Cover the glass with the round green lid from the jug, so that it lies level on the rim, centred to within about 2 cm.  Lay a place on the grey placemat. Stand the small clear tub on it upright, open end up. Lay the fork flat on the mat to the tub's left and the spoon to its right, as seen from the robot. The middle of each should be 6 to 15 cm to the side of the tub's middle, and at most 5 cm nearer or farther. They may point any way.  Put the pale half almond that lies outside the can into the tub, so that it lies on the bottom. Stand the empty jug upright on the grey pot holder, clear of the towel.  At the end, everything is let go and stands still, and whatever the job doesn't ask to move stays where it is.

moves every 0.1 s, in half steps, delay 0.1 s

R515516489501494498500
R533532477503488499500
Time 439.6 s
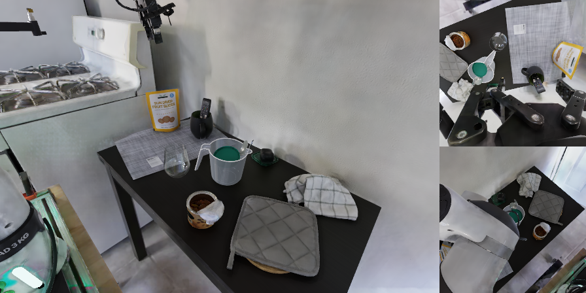C533 R453528424514599505453502588090e394453312

R551550465503482497500
R563560452503478497500
R565562447506474496500
R550546453504478495500
R548542453506480496500
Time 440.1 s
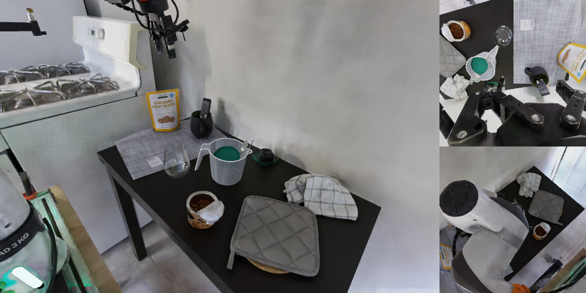C533 R463539419514599508444501583090e395453311

R548542453507478494500
R554548447507476494500
R543540453506480496500
R546544452506480496500
R547544454506480496500
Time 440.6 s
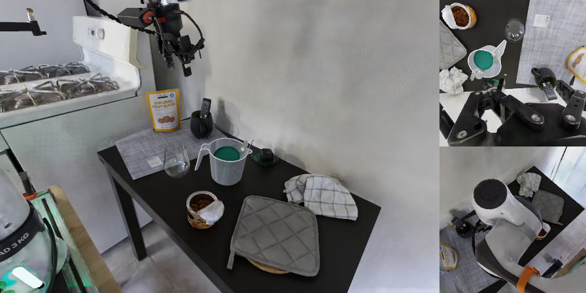C533 R473549411515598512434501575090e396453309

R553550450506478496500
R544542457505482498500
R545546460505480498500
R548550462505476498500
R555556460508474497500
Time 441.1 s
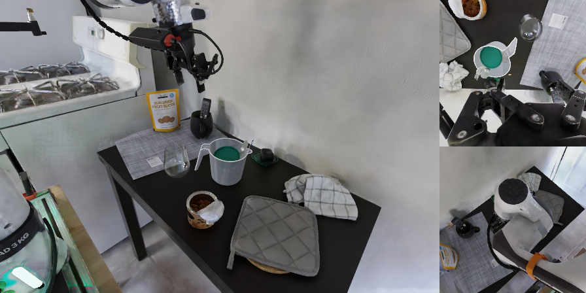C533 R481557404515598515426501567090e398453309

R549548466505480498500
R549550464505480498500
R551552465505478498500
R557558461505476498500
R549548466505482498500
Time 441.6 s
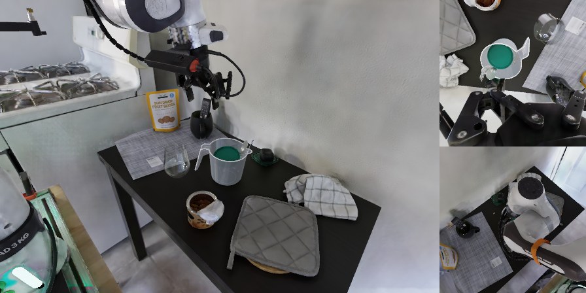C533 R492568396514597520418500557090e405453311

R551552467505480498500
R552556469506478496500
R554560468506476496500
R547554474504480495500
R535554489503486497500
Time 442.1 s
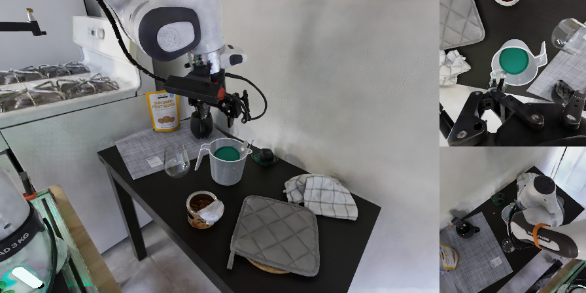C533 R501577390513596524412500548090e411453315

R525548502503490497500
R520544510503492499500
R519538512503494499500
R520532510501494498500
R520524510502494496500
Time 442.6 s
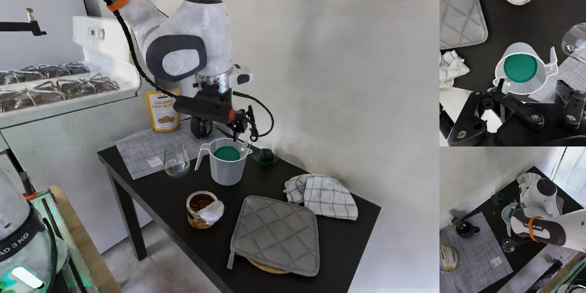C533 R503586389512596525411499545090e418454320

R518520509
R518518509
R516516509
R517516507
R514512508
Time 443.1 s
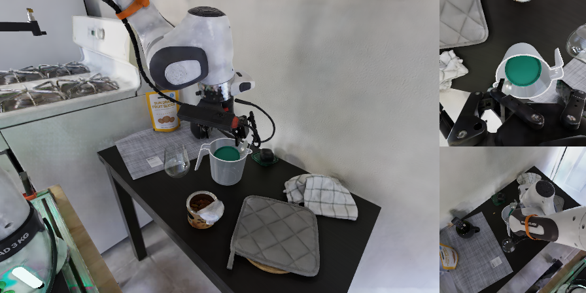C533 R504590389512596525410500544090e421456324

R512506507
R512502507
R510498506
R510496506
R508496506
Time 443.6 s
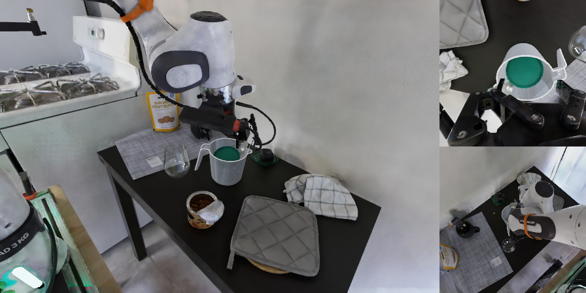C533 R505591390512596525410500544090e422456325

R507498505
R506500502
hold
hold
hold
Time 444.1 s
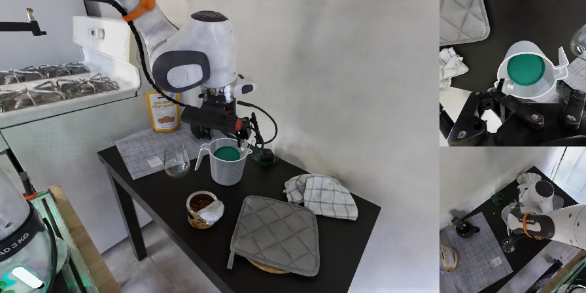C533 R506590390513596526410501543090e422456325

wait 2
R500514504
R502530510502500501500
R503544514
R504550517503500499500
R504546517
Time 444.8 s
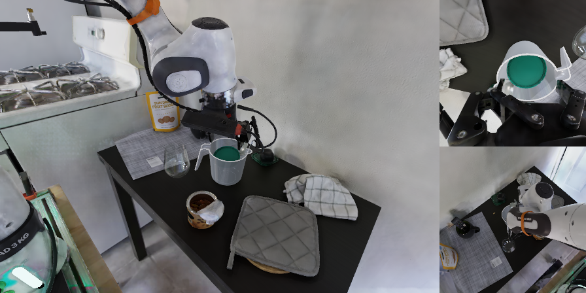C533 R506596391513595527410500543090e425458329

R505538515
R506528511
R507522509
R507518509
R506518507
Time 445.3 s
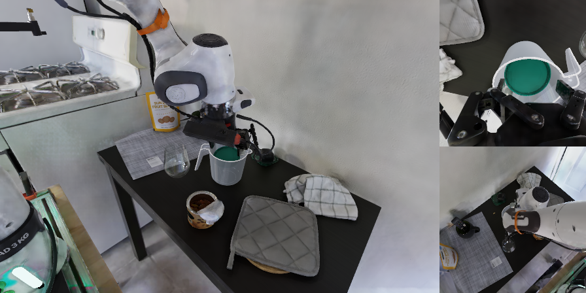C533 R507601393514595527410501543090e429460333

R507518505
R507516503
R507514503
R507514503
R507512505
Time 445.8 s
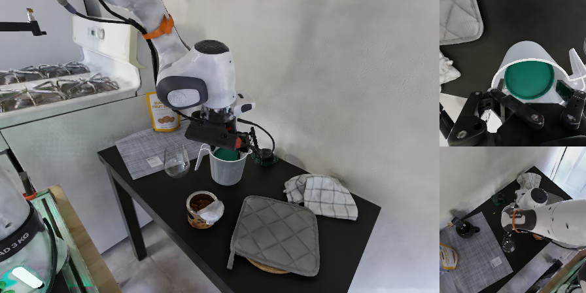C533 R508604394514595527410501543090e431462335

R505512504
R505510504
R505510504
R504510502
R504510502
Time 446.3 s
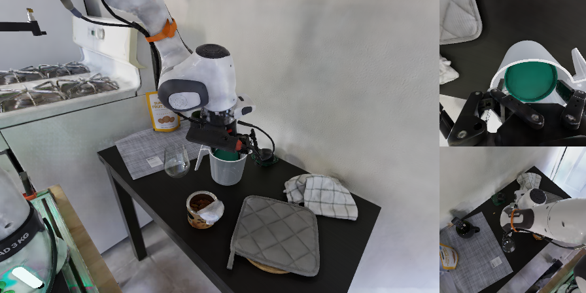C533 R508606395514595527410501543090e432463337

R504506502
R504504502
R504500502502500501486
R503500499502500501486
R503500499502500501488
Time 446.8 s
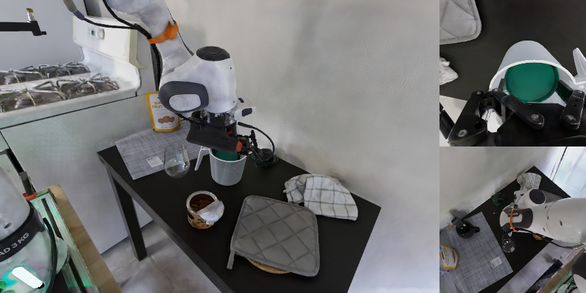C533 R508606395514595527410501543088e433463337

R501500498502500501489
R500500500500500500489
hold
hold
hold
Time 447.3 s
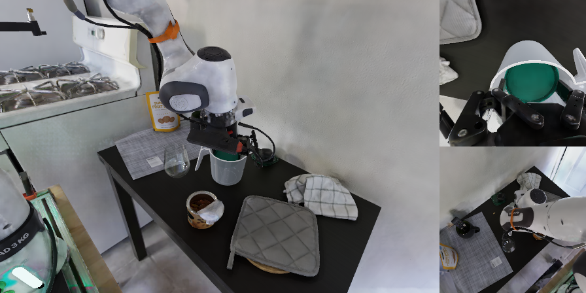C533 R508606395513595528410500543088e433463337

hold
R498492499
R496484498
R495472496
R494462493
R492450492
R487446490
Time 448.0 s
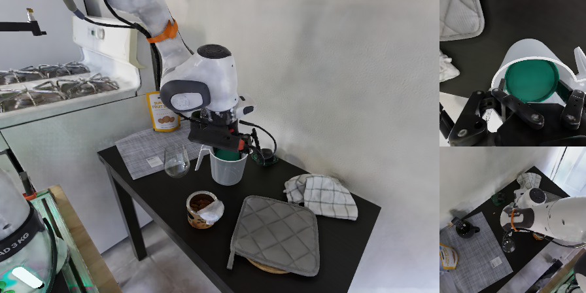C533 R510603395515595527409502542088e432462335

R480440490500504504490
R476438490500504504490
R472414490501504507490
R472394490501502507490
R472410490501502507490
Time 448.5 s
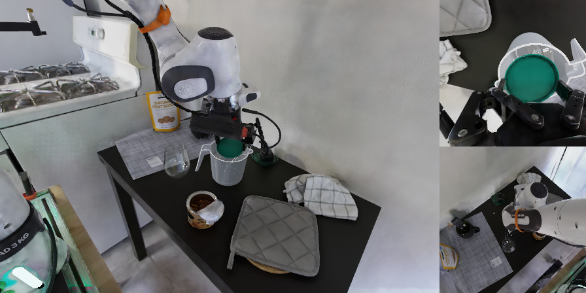C533 R511592395515595527409502542088e427459330

R470436488500502504490
R470468488500504504490
R470490490500504506490
R472498490498504506490
R475496492498502506490
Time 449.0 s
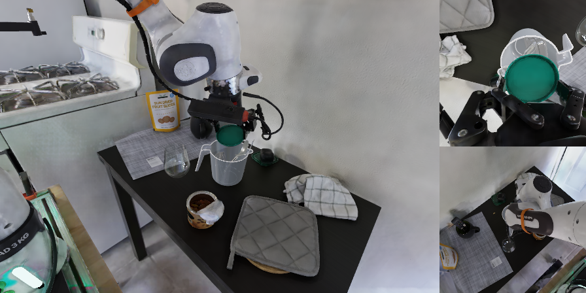C533 R510587394515595528409502542088e422456325

R481492494
R486490496
R494492498
R498496499
hold
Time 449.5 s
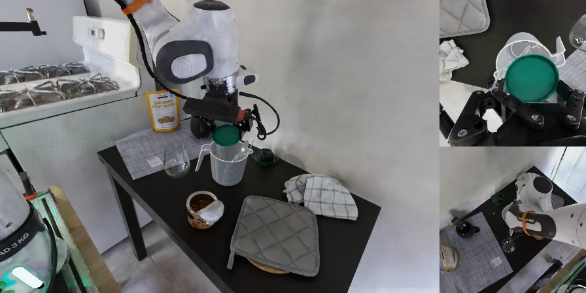C533 R507585394513595527410500543088e421456324

hold
R502504501
R502504501
R502502501
R504502502
R504502502
R504502502
R504502502
R504502502
R504502502
R504502502
R504502502
R504502502
R504502502
R504500502
R504500502
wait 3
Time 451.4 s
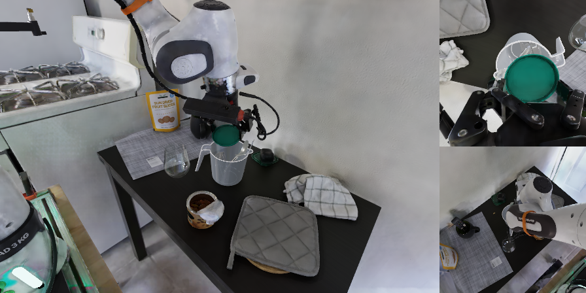C533 R507586394513595527410500543088e421456324

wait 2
R479502504497508503490
R456504506493516506490
R428508511489526511490
R401510513486532514490
R407504509488528512490
R403498505488530512490
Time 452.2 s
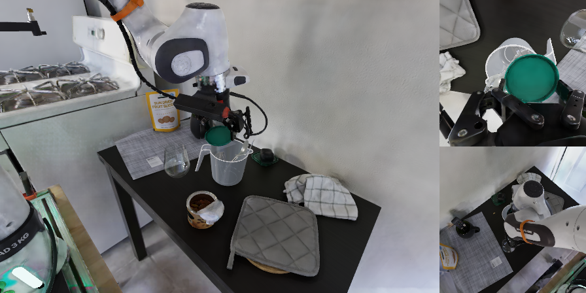C533 R497589397511598518417500556088e419456325

R400496502486532512490
R406494498486530512490
R400496500486532512490
R396498500484534513490
R413496496487528510490
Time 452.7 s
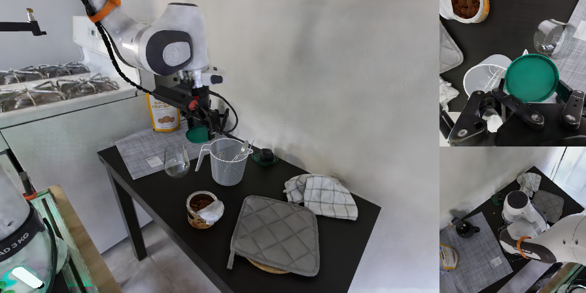C533 R483590400507599508428499569088e416455324

R410500497487530510490
R408502497485532511490
R428500492487526510490
R442516493491518507490
R458528491492512503490
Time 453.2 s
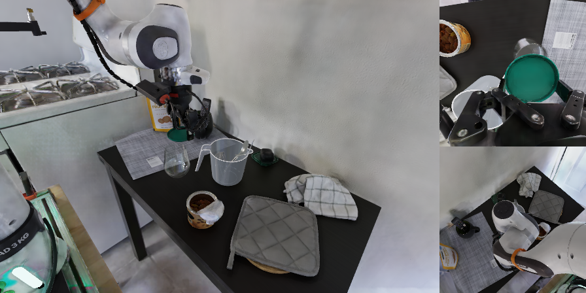C533 R470592402501600501440500580088e415455325

R468530489495510502490
R475538492495506502490
R483538495
R488538497
R490528498
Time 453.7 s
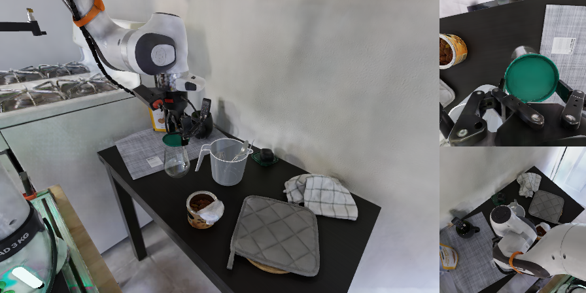C533 R467597401500600498442502582088e416456328

R490524498
R490520498
R491520496
R491516496
R491516496
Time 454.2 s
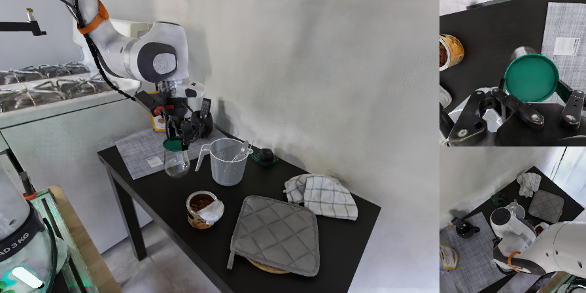C533 R467601401500600498442502582087e418457330

R491514496
R491514496
R491514496
R491510496501502498514
R492506494
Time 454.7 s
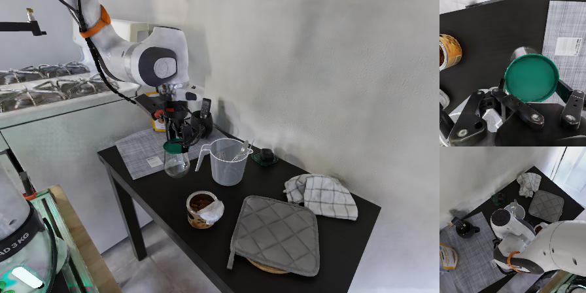C533 R467603401500600498442502582089e419457332

R492504494
R492502494
R492502494
R492500494
R493498497
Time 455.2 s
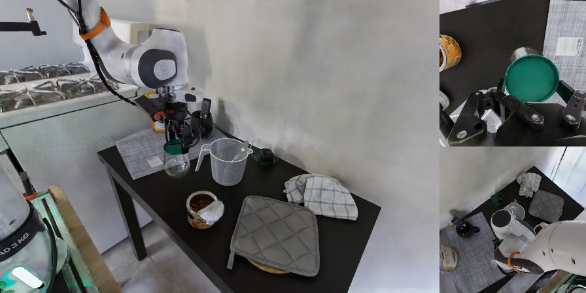C533 R467604401500600498443502582090e419457332

R494496498
R496494498
R498494499
R500494500
R500496500
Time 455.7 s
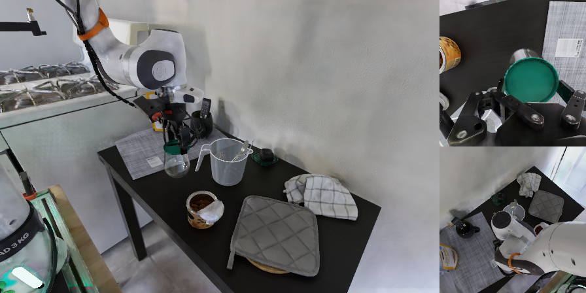C533 R466604401501600498443502582090e419457332

hold
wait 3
R500478500
R500454500
R513434499499506497500
R527422498496512494500
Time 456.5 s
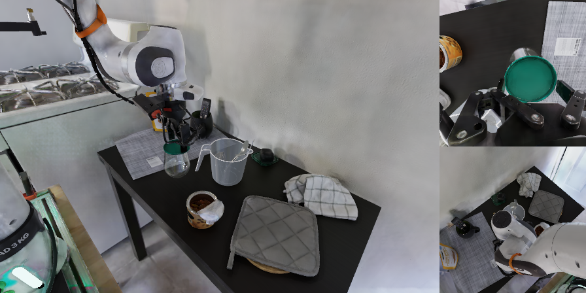C533 R467600401502600499443502582090e417456330

R553432498493524486490
R575446496491534481490
R593462495490540476492
R604472495488544476500
R605478498488544476486
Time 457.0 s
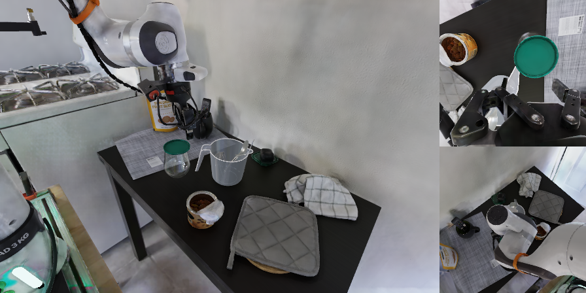C533 R478589400515599494461511591080e415455325

R603484502488546478486
R604488504488546478489
R606490505486546477500
R608492506487546475486
R605492507487546475486
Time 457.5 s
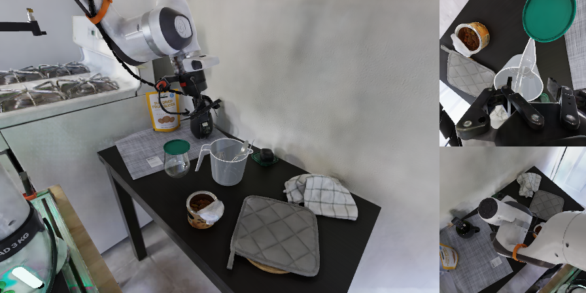C533 R494583400528594483491520598064e419456329

R608492506487546475489
R607492508488544478500
R583498508489534485500
R576502510489530485484
R569506507489530485484
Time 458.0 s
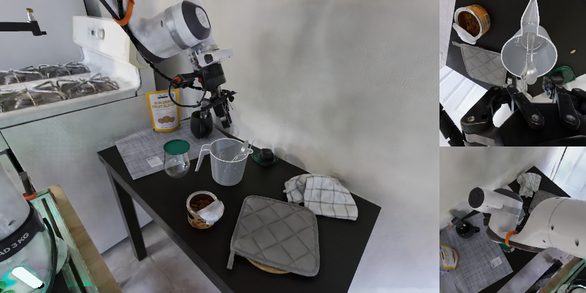C533 R510579399536589471519524595049e425460336

R566506508489528485487
R551510508491520490500
R544518503492514494500
R536524497493510497500
R533528494492508499500
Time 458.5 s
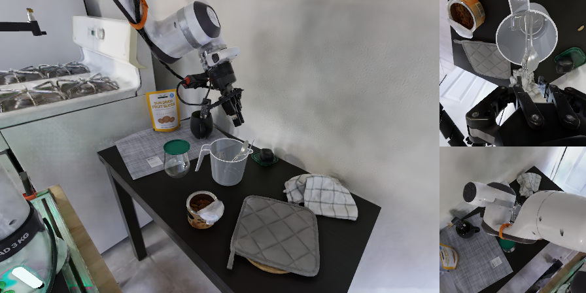C533 R518578399539585464533524592036e428463340

R530528495494506500500
R528528496494506500500
R528526496494504500500
R526526495494504500500
R525526497493504501500
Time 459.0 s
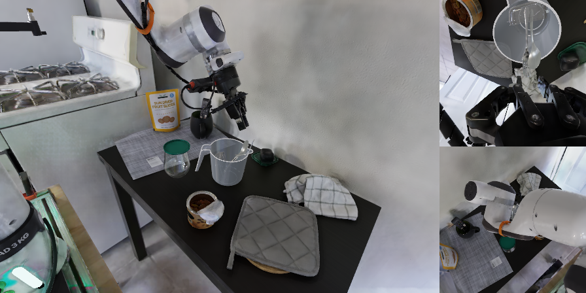C533 R521581398539584462536524590036e430464342

R520522498495502502500
R517520501
R513516501
R513516501
R513516501
R513516501
R511514500
